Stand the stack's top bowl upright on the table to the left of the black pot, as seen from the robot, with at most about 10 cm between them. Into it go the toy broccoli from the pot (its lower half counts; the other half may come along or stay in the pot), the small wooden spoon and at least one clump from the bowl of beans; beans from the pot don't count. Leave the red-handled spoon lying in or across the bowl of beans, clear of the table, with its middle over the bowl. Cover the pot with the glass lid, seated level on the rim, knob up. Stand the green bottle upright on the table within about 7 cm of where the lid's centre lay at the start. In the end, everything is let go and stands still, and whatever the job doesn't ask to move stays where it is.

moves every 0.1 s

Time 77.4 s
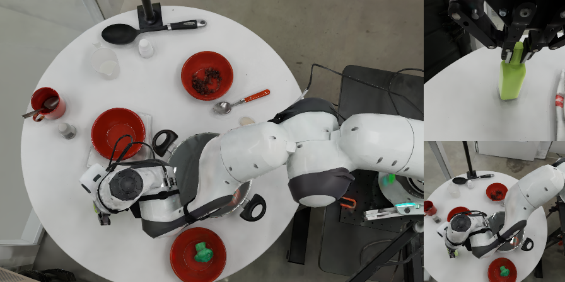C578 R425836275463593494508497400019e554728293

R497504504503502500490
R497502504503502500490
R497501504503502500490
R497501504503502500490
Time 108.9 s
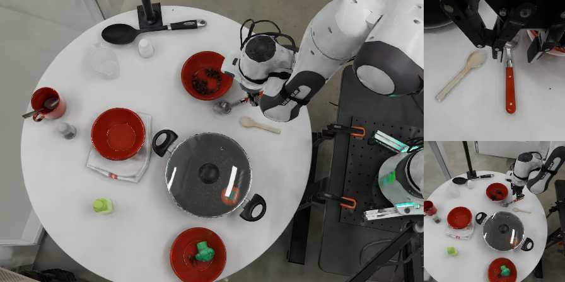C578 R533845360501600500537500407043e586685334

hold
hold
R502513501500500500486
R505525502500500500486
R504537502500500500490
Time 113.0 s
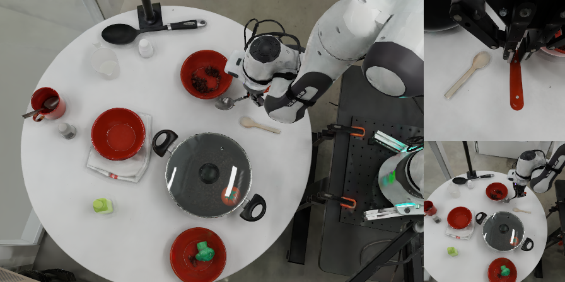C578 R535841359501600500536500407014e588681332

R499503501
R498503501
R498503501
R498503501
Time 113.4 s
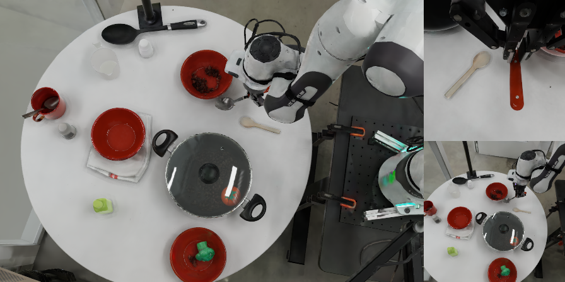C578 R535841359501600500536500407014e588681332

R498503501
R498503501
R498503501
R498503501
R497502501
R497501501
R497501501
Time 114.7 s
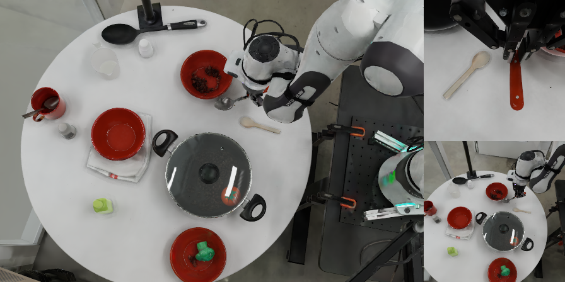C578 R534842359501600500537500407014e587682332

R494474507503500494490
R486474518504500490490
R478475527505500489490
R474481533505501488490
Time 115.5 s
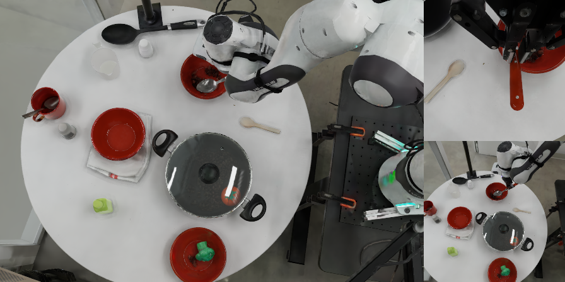C578 R520833373518598506539499408014e582685330

R473516538506502488490
R480515529506502490490
R489520521505502492490
R496522515505502493490
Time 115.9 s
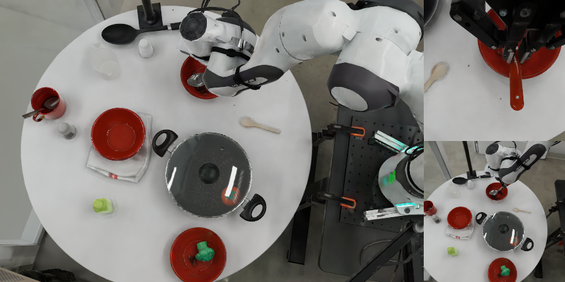C578 R514838378525597508538497408014e575695331

R501522513505502493490
R503520512505502494490
R503513512505501495490
R503509512505501496490
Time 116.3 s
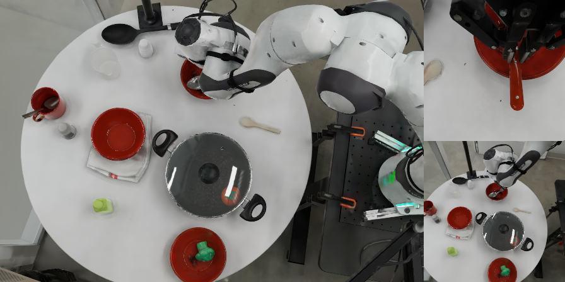C578 R513844379528596508538497407014e572701331

R504506512505501496490
R504506511505501497490
R505507511505501497490
R505505510505501497490
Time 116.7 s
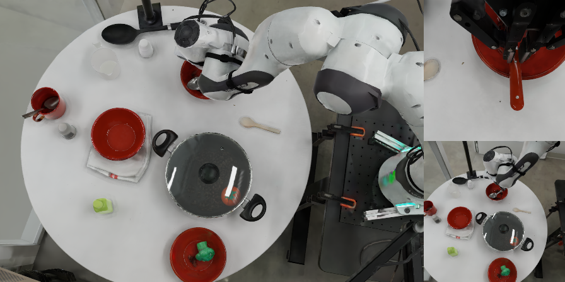C578 R513847379528596508538497407014e571703332

R504505510505501497490
R504505510505501497490
R503503511505501498490
R504501511505501498490
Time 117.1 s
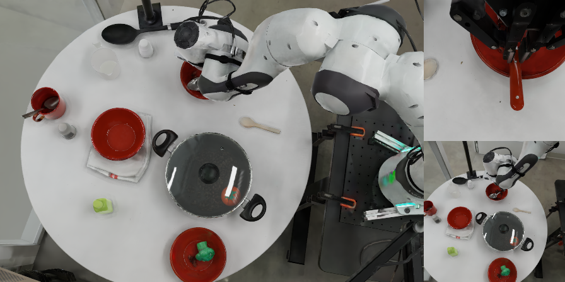C578 R513848379529595508538497407014e571704332

R504501510505501498490
R504501510505501498490
R504501510505501498517
R504501510504501498517
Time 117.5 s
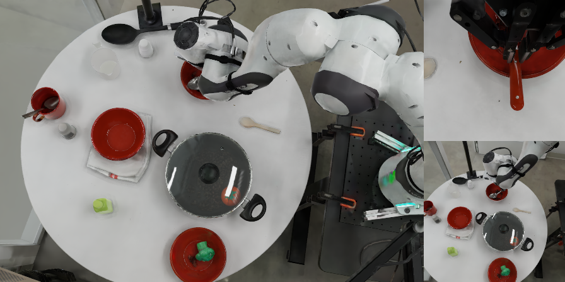C578 R514848380529595510537498407018e571704332

R504501508503501498516
R502500505502501499507
R501499502
hold
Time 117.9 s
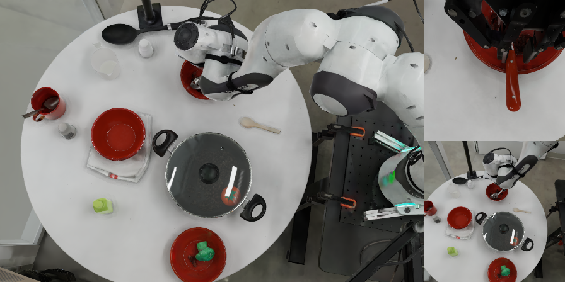C578 R514849382530595512537500407030e570705332

hold
hold
hold
hold
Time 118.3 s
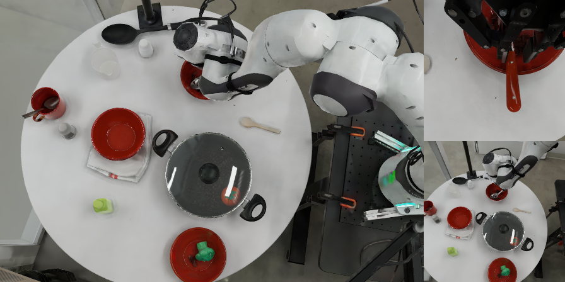C578 R514848381530595512537500407030e570705331

hold
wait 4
R496485498500500500526
R492470497500500500526
R494454493500506503523
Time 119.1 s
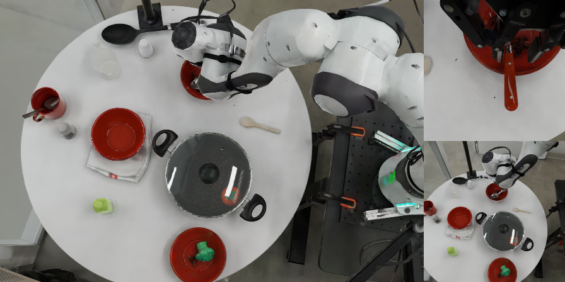C578 R513845382531594512536501407048e571703331

R498442489499513506513
R511454475498517509500
R525469461497518509500
R533484453497517510500
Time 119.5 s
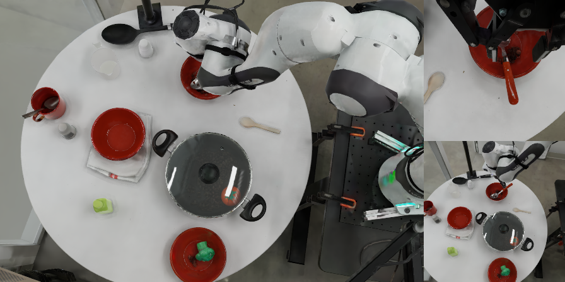C578 R514832379527596510522504403057e575692328

R536496448497517511500
R536500448497517511500
R535500449497516511500
R534502450498516511500
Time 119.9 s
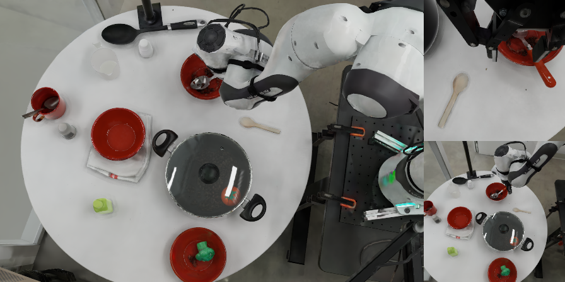C578 R523834366520598505506504400057e580684325

R533503451498516511500
R532505452498517511500
R530507454498517511500
R528507458499516510500
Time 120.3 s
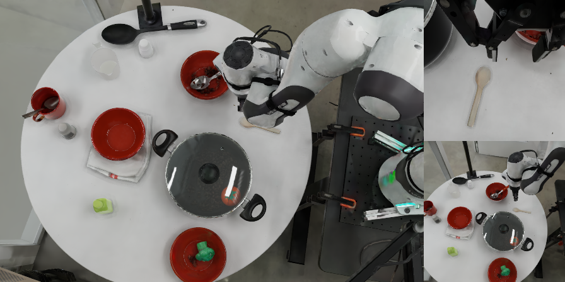C578 R531838354513599501490503401057e582680323

R524506463499514509500
R520504469500512508500
R514500479500508507500
R511498483500507506500
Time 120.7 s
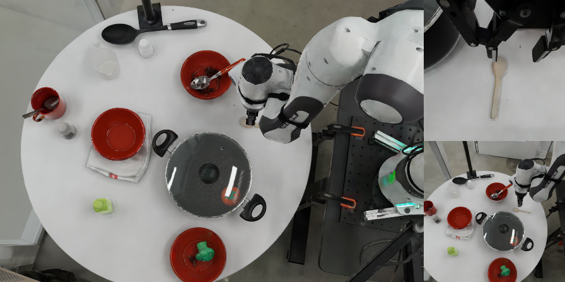C578 R537842346507600500480501402057e582679322

R510497487500507506500
R509497487500507505500
R508497488500506505500
R507497488501505505500
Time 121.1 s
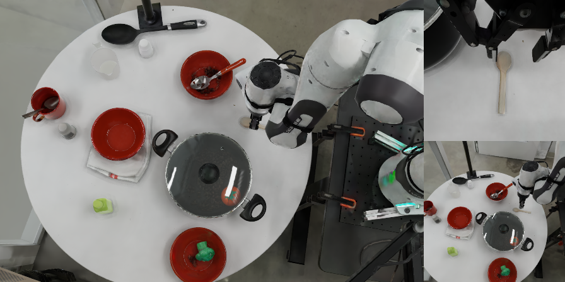C578 R539843343505600499475501403057e582679321

R506497489501505505500
R507498489501505504500
R507498491500505504500
R506497494501504503500
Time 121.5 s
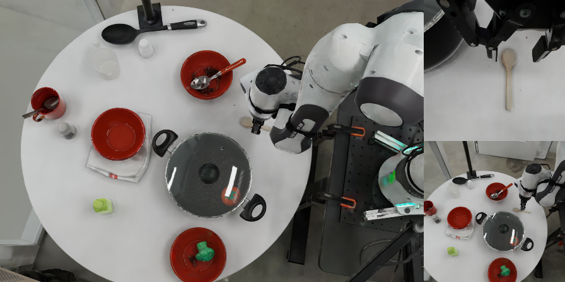C578 R540844340503600499472500404057e582679321

R504496497501503503500
R502496498501502503500
R501496499501502503500
R501496500501502503500
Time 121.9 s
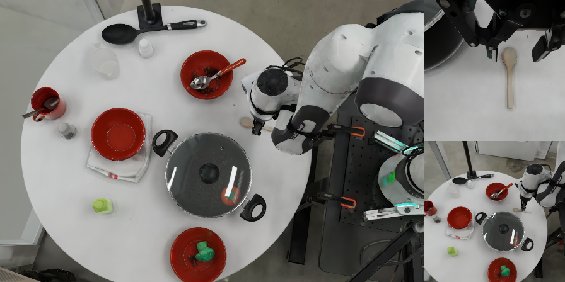C578 R541844339502600499471500404057e582679320

R502496500501502503500
R502496500
R502496500
R501496500
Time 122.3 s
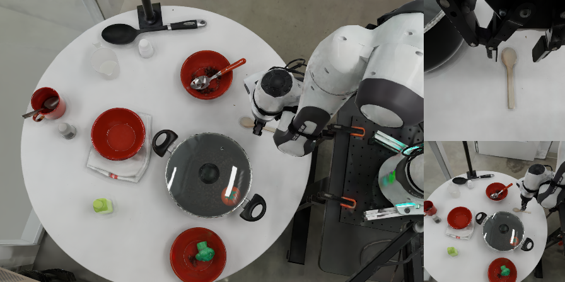C578 R541844339500600500469500405057e582679320

R500497500
hold
hold
hold
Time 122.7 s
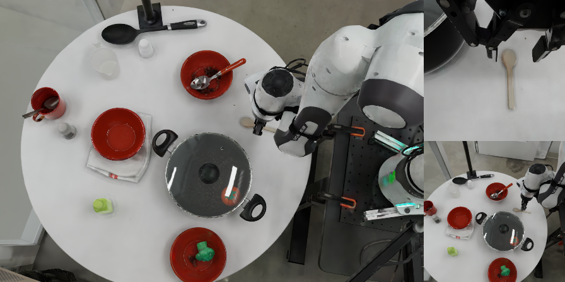C578 R541843339500600500469500405057e582678320

hold
hold
hold
hold
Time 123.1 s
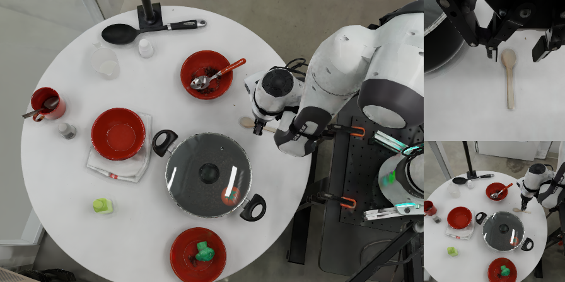C578 R541843339500600500470500405057e582678320

R504515500499499499471
R508530499499500499471
R511540499499500500474
R507547500500500500485
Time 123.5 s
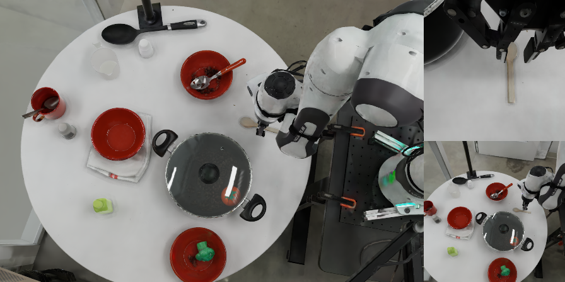C578 R544848338501600500470500405030e580682321

R503549501500500500495
R497540502
R494532503
R492521503
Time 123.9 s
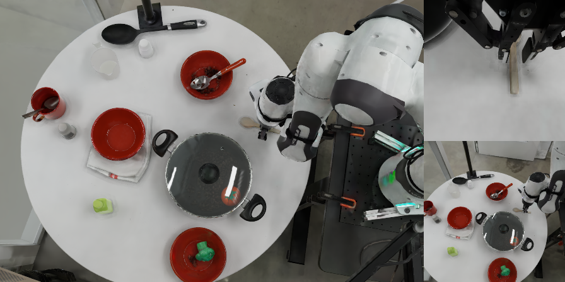C578 R546857338501600500470500405027e574690324

R492514503
R493509502
R494508502
R495507501
